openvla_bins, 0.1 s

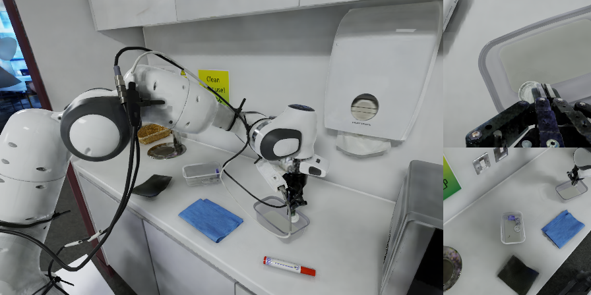R 219 205 749, 5 91 41, -22 -39 89, 5. Camera 574, -4 -91 -42

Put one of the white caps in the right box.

128 131 130 128 128 128 0
